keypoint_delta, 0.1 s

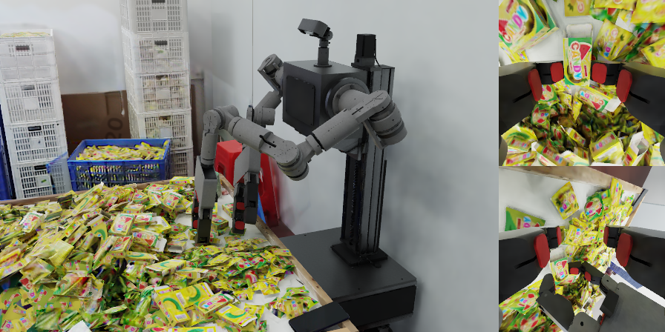R -19 809 1607, -4 71 -71, 33 -66 -68, 106. L -177 854 1594, -13 99 9, 17 11 -98, 24. Camera 883, 0 34 94, 100 0 0

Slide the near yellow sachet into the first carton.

R502506492499500501498500500 L508501498498499509501502489
